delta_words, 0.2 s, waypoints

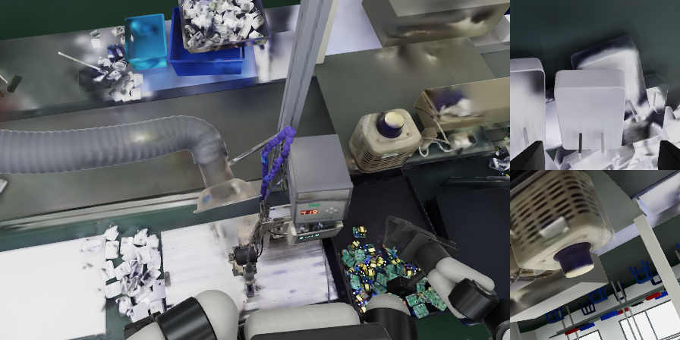R 330 701 206, -4 64 76, -89 -37 26, 89. L -316 1024 30, -44 83 34, -87 -29 -41, 49. Camera 1063, 0 90 44, 100 0 0

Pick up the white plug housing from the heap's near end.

L right 1 down 9 near 2 tipright 1 open 1
